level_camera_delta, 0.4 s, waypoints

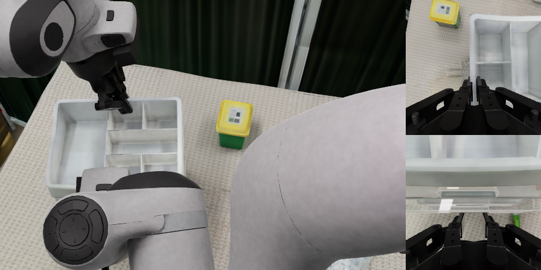R -134 748 311, -1 93 37, 100 0 3, 27. L -138 632 499, 25 97 1, 3 1 -100, 5. Camera 869, 0 82 57, 100 0 0

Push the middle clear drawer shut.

R495501526503500500500 L500501498500500500495
